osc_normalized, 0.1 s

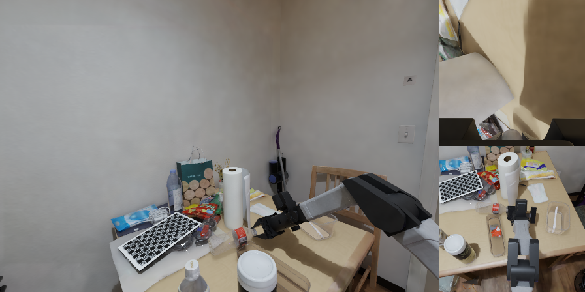R 625 -57 52, 77 4 -64, -64 18 -75, 25. Camera 164 455 525, 79 -60 -14, -61 -79 -4

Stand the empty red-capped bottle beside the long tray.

[0.016, 0.016, 0.050, -0.070, -0.023, 0.036, 1.00]
